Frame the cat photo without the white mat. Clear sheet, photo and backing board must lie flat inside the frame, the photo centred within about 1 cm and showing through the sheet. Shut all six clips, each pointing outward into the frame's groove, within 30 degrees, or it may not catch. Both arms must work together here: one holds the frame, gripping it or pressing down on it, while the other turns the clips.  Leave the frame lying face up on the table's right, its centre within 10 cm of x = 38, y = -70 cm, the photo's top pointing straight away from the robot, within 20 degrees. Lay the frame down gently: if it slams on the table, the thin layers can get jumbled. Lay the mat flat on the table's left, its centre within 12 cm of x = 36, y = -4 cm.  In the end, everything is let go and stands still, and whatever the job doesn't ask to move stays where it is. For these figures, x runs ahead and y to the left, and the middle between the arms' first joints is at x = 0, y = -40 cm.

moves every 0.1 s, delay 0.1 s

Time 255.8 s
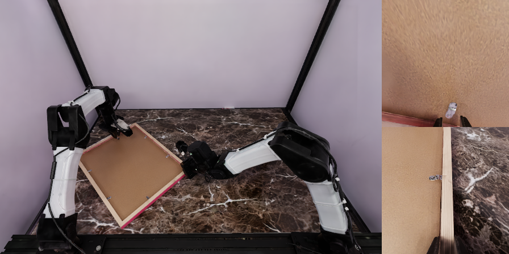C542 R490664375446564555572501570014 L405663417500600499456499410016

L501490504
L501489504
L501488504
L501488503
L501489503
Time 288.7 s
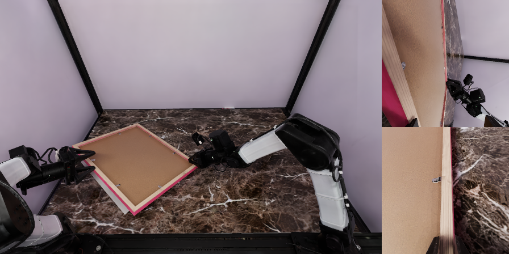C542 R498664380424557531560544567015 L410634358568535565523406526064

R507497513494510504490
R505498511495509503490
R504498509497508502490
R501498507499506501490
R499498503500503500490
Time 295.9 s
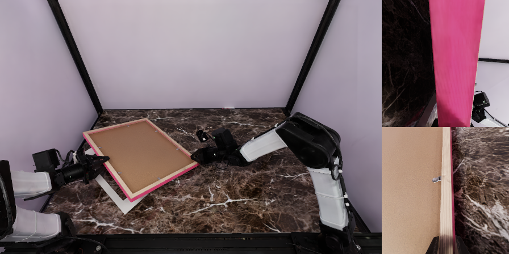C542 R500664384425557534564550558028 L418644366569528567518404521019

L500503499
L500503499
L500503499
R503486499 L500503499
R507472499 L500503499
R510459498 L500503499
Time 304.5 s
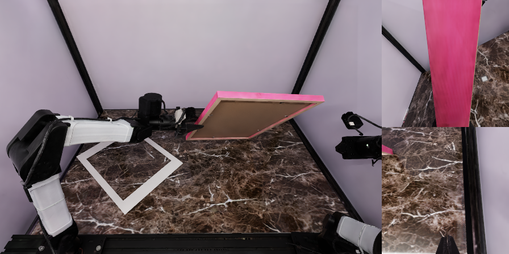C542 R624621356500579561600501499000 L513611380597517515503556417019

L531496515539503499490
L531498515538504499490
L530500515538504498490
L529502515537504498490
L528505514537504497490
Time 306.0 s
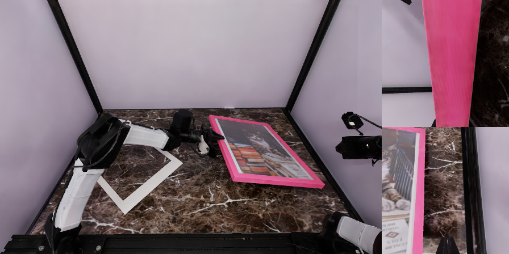C542 R624620356500579561600501499000 L533639385597525506477595480019

L515477506515501491490
L515476506515502491490
L513475506514501491490
L511472505512501491490
L509469504511500491490
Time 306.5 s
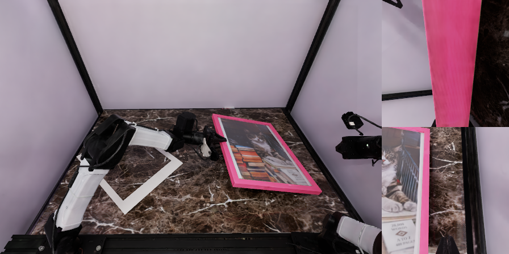C542 R624620356500579561600501499000 L536642386597525505475596488019

L508467504509500490490
L508467504509500490490
L508467504508500490490
L508467504508500490490
L507468504508499490490
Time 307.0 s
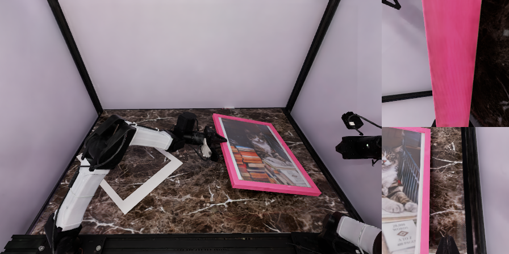C542 R624620356500579561600501499000 L537642385597525504475596488019

L505470505509499490490
L503473506509499491490
L502475507508499492490
L501477506508499493490
L501480505506499494490
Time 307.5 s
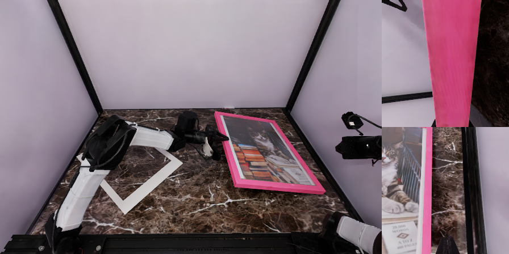C542 R624620356500579561600501499000 L538638385598521504479597491019

L500484504505499495490
L499488504504499497490
L499492503502499498490
L499495502
L499495502
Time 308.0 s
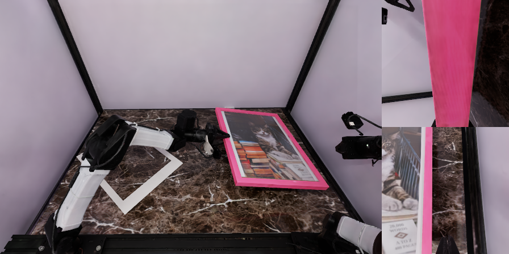C542 R624620356500579561600501499000 L538636386598518505483598495019

L499496502
L499496501
L500496500
L500496500
L499496501
L499497501
L500497500
L500497500
L500497500
L499497500
L500497499
L500506499
L500514499
L499523500
L499534500
L499544499
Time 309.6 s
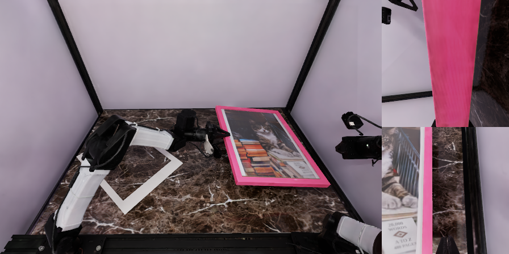C542 R624620356500579561600501499000 L539633387599514506486599498019

L499556498497500504490
L498564497495500505490
L497568497493500507490
L496567496493500508490
L496562496493500507490
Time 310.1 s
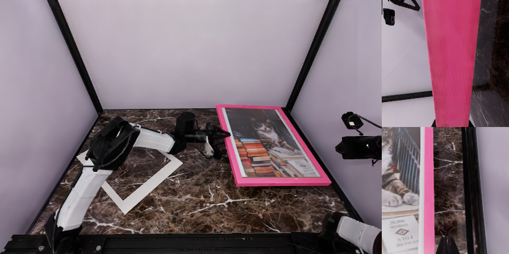C542 R624620356500579561600501499000 L539637387599511507489599501019

L495560496494500506490
L494561497494499506490
L493566497494499506490
L491570498493498507490
L492565498493498507490
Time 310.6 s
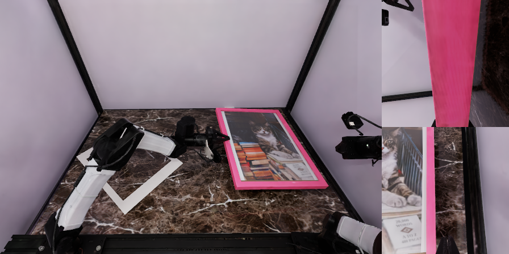C542 R624620356500579561600501499000 L539642387599510507490599501019

L492559497493498507490
L491551498494498509509
L491546498494498510500
L491545498494499512514
L491550498493499517511
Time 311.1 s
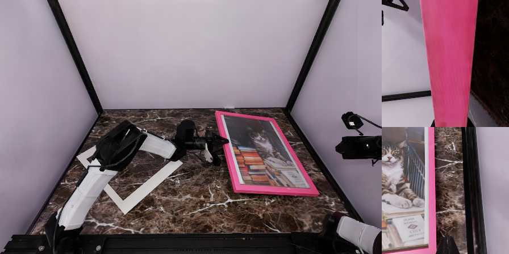C542 R624620356500579561600501499000 L539645387599510508490599501024

L491553497493499521513
L492556497491498526506
L492558497489498528508
L492562496488498530505
L489567495488498529500
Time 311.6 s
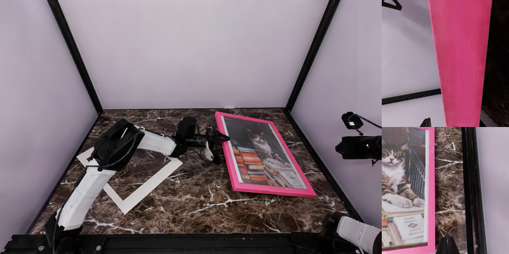C542 R624620356500579561600501499000 L540644389598518509481598504041

L488572492487498528500
L487571489487498525500
L487569488487499524500
L488567488488499523500
L489567487488500523500
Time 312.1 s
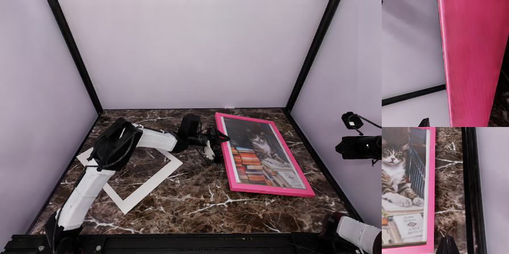C542 R624620356500579561600501499000 L539647390595528511471596503042

L489568487488500523500
L488569485488500522500
L487570484487500521500
L487571483487500520500
L487569483487501519500
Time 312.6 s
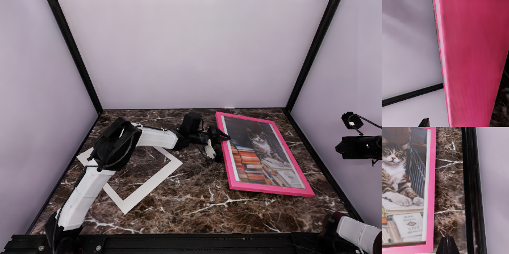C542 R624620356500579561600501499000 L540647392594532512467595503042

L487568483487501519500
L487568482487501519500
L487566483487501518500
L488562483487501516500
L489555484487501514500
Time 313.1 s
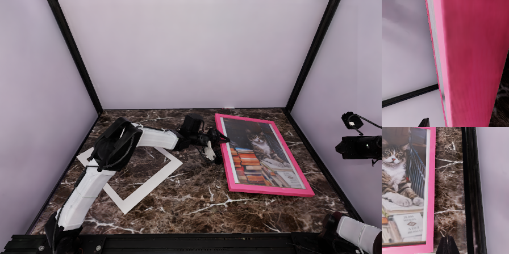C542 R624620356500579561600501499000 L539653391592538512462592502042

L490544485489501512500
L492528488491501508500
L494513492494501505500
L496504496496500502500
L497502498497500501500
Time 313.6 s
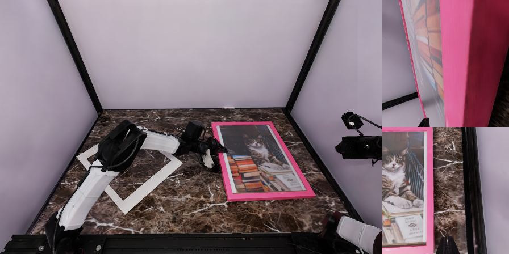C542 R624620356500579561600501499000 L537663387588546508454589496042

L497502498497500501500
L497502498497500501500
L497502498497500501500
L497502498497500501500
L497502498497500501500
L497502498
L497502498
L497502498
L497502498
L498502498
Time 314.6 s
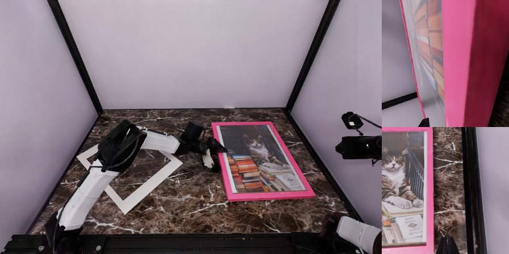C542 R624620356500579561600501499000 L537663387588547507454588495042

L498502498
L499502499
L499502499
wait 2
L499501500500500508510
L498499500499500516510
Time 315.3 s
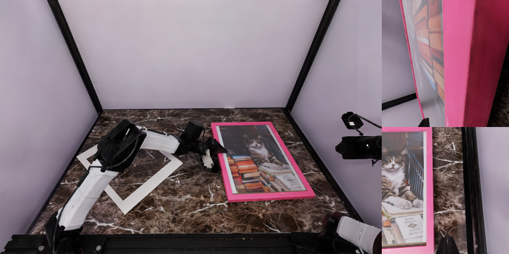C542 R624620356500579561600501499000 L537663387588547506453588494045

L495499501500499517508
L491503501501499515500
L490502502503499510500
L490502503504499507500
L490501505505498504500
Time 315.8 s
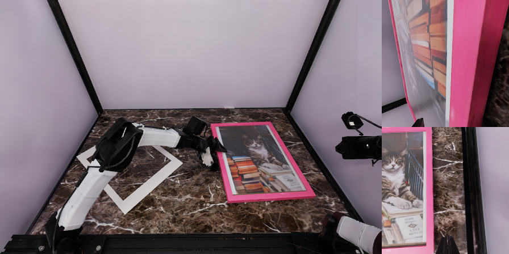C542 R624620356500579561600501499000 L534663385581559502442581490052

L489501506505498503500
L488501506505498502500
L489501508505498502500
L483500510506498501500
L478498511506498501500
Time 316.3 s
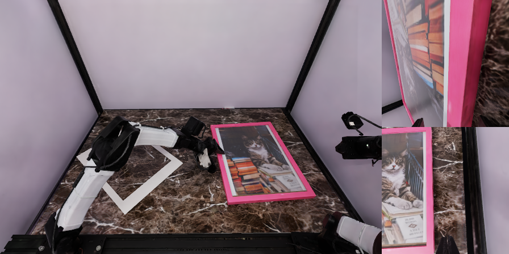C542 R624620356500579561600501499000 L530663382580561501440579490052

L471487511506498500500
L468475513506497500500
L468456513505497499500
L471437513506497497500
L475424512506498495500
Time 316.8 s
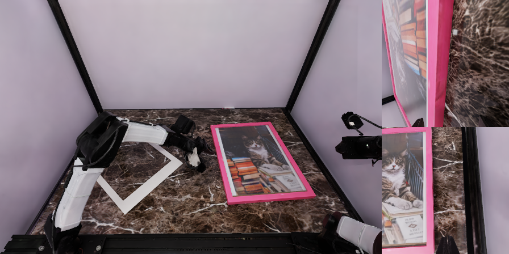C542 R624620356500579561600501499000 L517657382577564501437576483052

L476422509506499495500
L484447508505499497500
L493471508505500498500
L501487510506501498500
L505490512507501498500
